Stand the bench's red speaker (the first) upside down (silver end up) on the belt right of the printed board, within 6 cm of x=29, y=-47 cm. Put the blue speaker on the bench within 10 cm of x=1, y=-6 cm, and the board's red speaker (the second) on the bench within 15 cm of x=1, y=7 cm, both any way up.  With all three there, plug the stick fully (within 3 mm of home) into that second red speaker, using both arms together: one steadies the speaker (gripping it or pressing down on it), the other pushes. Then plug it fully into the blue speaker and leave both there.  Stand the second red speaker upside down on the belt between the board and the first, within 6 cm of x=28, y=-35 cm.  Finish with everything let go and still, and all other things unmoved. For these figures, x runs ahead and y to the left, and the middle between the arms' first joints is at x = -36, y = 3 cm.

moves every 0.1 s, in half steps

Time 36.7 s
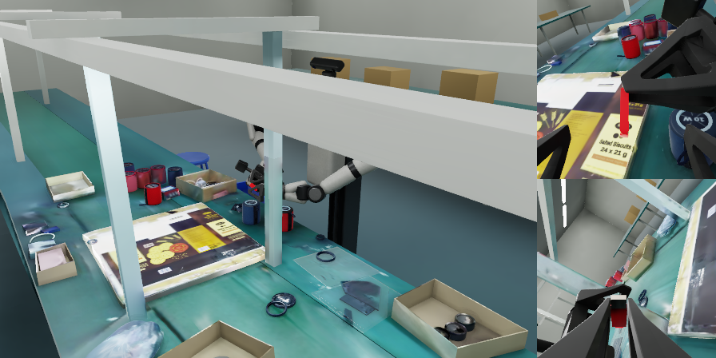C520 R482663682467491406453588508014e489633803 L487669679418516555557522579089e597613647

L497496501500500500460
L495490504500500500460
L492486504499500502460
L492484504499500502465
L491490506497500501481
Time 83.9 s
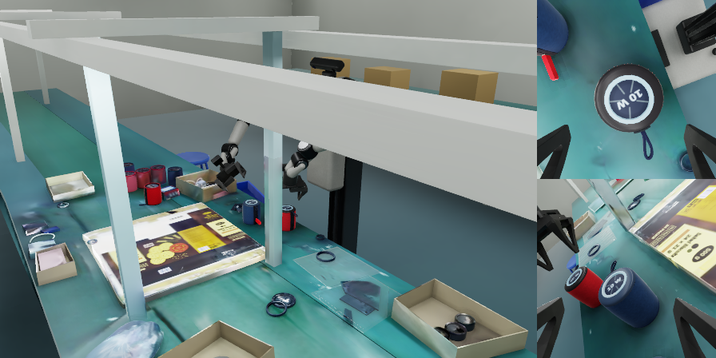C520 R463679728534514407424563482090e488607820 L519683688494594535598499521089e594588648

R443462539470514447500 L497500498
R444460538469514446500
R444458535467512445500
R441460535467512445500
R442460534469512449500
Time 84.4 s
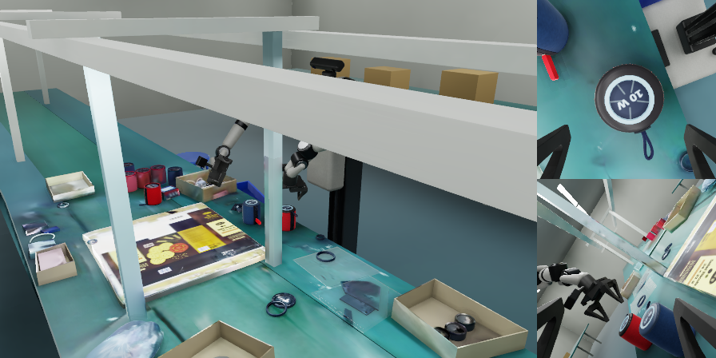C520 R448670739519475405460586469090e488612819 L519683688494594534598499521089e594588648

R446460531470512451500 Le493490503
R461470522478510464500 Le493488503
R474478514484506477500 L498498496
R487488506490502489500 L497498498
R493492500e504512505
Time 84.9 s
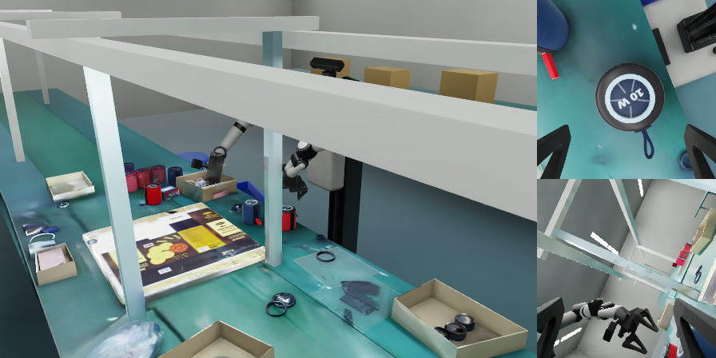C520 R441665744506459409479588458090e487616818 L519684688494594534598499521089e593587648

R497494498e504508508
R502498497
R502504501
hold
hold
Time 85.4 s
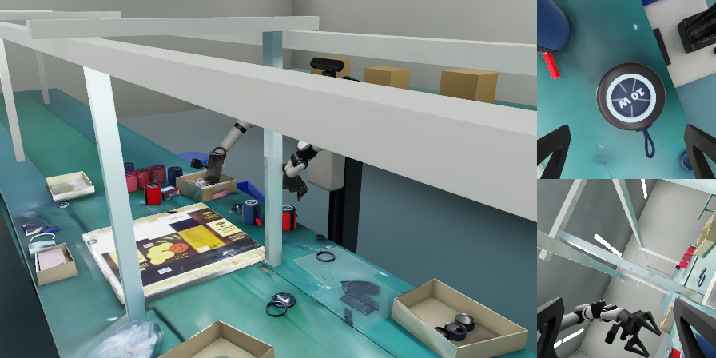C520 R440664743505457410479588457090e488617818 L518683688494594534598499521089e593587649

hold
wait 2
L502514504
L504528508
L503550517
L503570524
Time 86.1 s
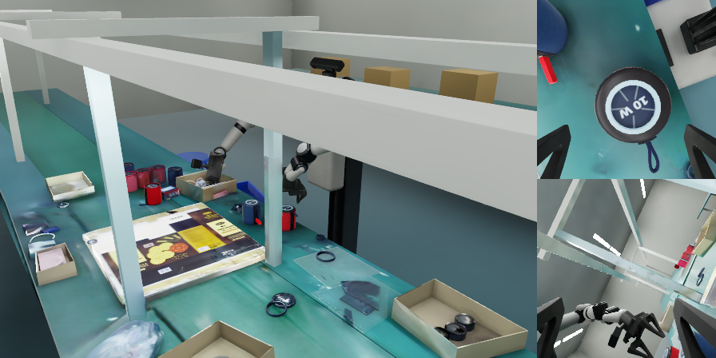C520 R441664744506458410479588457090e488617818 L518689690492594534598500521089e591590648

L501572527
L501564524
L497540515
L501524510
L500512500498500499473
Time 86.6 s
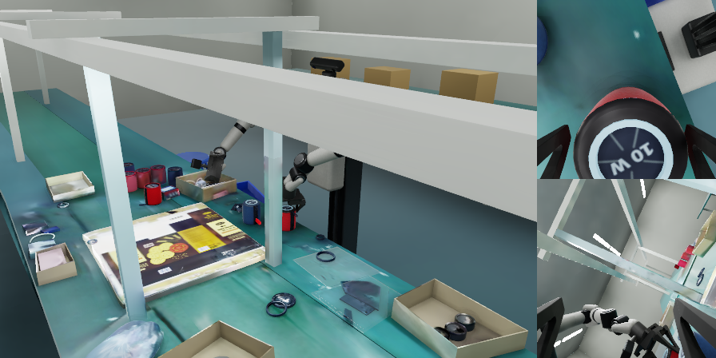C520 R440664744506458410479588457090e488617818 L518700694493593535598499521084e585599647

L502508497498500499473
L502506497497500501484
L501506496497500501487
L501506496497500501487
L502504497498500499487
L502504497
L502504497
L502504497
L502504497
L502504497
L502504497
R508498488 L502494497
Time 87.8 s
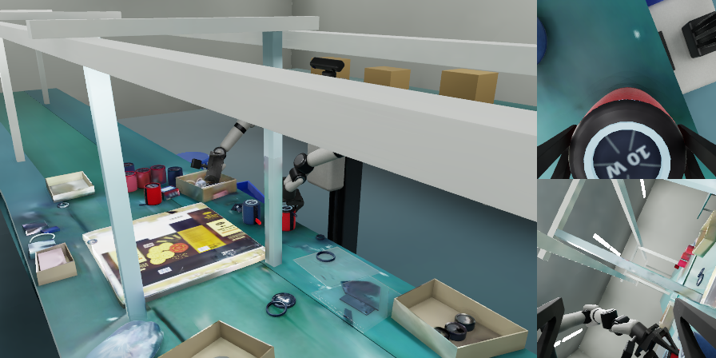C520 R441664743506458409479588458090e488617819 L518700694493594535598500521076e586599647

R514496478 L501484496
R527492455 L491456499508494505490
R540494440 L482434505518490512490
R546488430 L461420505531484525490
R542488432 L448420509540480531490
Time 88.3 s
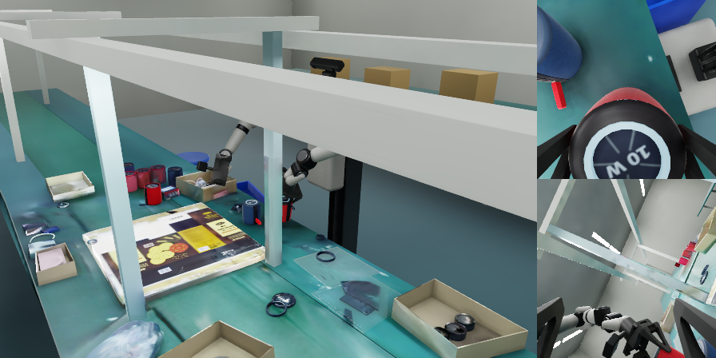C520 R449663732506458409480588458090e488617819 L514690695483588545596504527076e591595647

R527490451 L445428511544476531490
R518492466 L446436520548478529490
R507492483e504508505 L440438518547478531490
R503494492e504508505 L435442515546476532490
R499496497 L433446518547476531490
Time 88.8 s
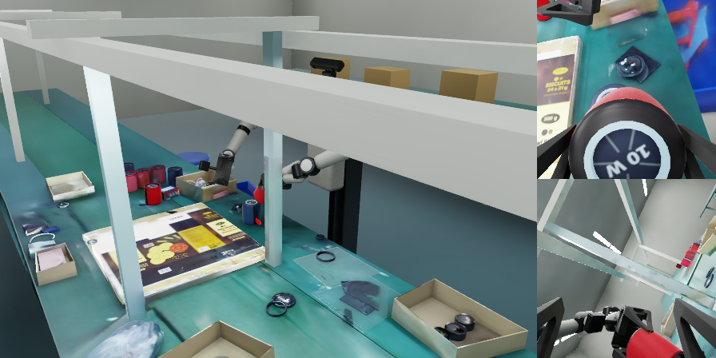C520 R452660724506457410478588457090e489617819 L497671699448551568584516552076e594600647

R502506501 L429450518547476531490
R502504501 L423446526548478532490
L422448528550478533490
L420452527549478535490
L419456528549478535490
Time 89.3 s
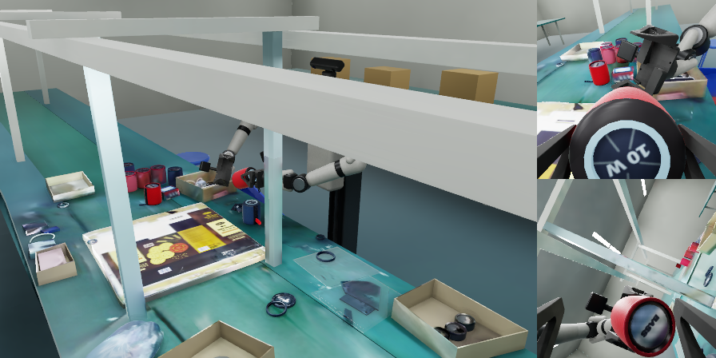C520 R453661724506457410479588457090e489618819 L477660703425505566566511574076e588619649

L422462528548480532490
L423464526547482531490
L444472520535486523490
L460478517524490518490
L483484508512496510490
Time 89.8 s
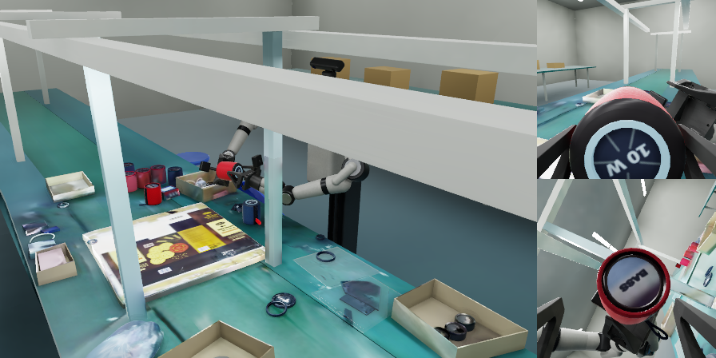C520 R453661724506458410479588457090e489618819 L464657707419474553555499583076e579640658

L491486499506498506490
L499486502
L500488500
L501490498
L501490498
L500490500
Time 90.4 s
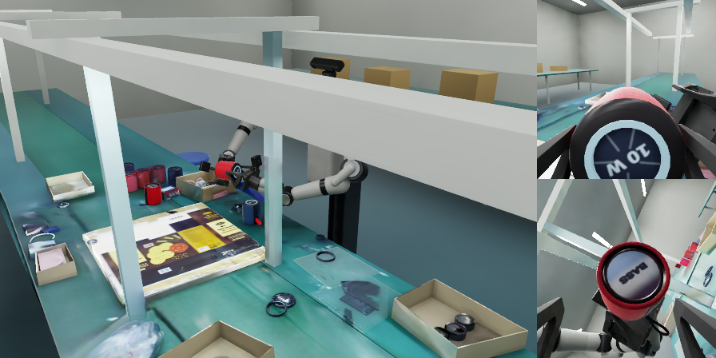C520 R453661724506458410479588457090e489618819 L463656707419472552554499584076e578641659

L500492500
L500496500
hold
hold
hold
R502504489
